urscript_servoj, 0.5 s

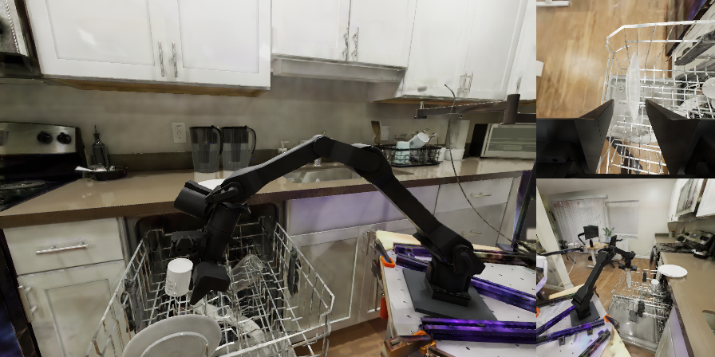R joints 20 137 110 -40 -16 -20, 501 233 -85, 26 38 -89, 70 -71 -10, 45. Camera 212 530 247, 37 -90 -23, -93 -38 0
servoj([0.3521, 2.3942, 1.9232, -0.6960, -0.2727, -0.3423])
rq_move(121)

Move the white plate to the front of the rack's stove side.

servoj([0.3456, 2.3198, 1.9377, -0.7916, -0.2782, -0.3499])
rq_move(117)
